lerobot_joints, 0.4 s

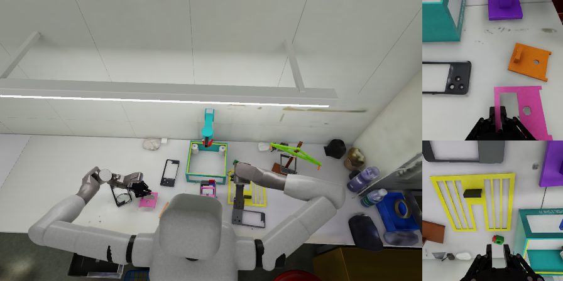R joints 110 53 -115 -124 -18 -13 75, 376 -187 162, 33 -9 -94, 11 99 -5, 19. L joints -62 79 92 -88 -38 -16 -63, 337 287 52, -2 -71 -70, -100 3 0, 9. Camera -126 -46 1235, 57 1 -82, 3 -100 1
{"right_j1.pos": 109.9, "right_j2.pos": 52.7, "right_j3.pos": -114.9, "right_j4.pos": -124.4, "right_j5.pos": -17.8, "right_j6.pos": -12.6, "right_j7.pos": 75.2, "right_grip.pos": 27, "left_j1.pos": -62.0, "left_j2.pos": 78.9, "left_j3.pos": 91.8, "left_j4.pos": -87.6, "left_j5.pos": -38.3, "left_j6.pos": -16.0, "left_j7.pos": -62.9, "left_grip.pos": 12}

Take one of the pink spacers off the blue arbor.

{"right_j1.pos": 114.0, "right_j2.pos": 42.6, "right_j3.pos": -116.8, "right_j4.pos": -119.3, "right_j5.pos": -5.3, "right_j6.pos": -13.0, "right_j7.pos": 72.9, "right_grip.pos": 27, "left_j1.pos": -58.4, "left_j2.pos": 77.0, "left_j3.pos": 94.0, "left_j4.pos": -82.9, "left_j5.pos": -37.1, "left_j6.pos": -20.9, "left_j7.pos": -59.2, "left_grip.pos": 0}
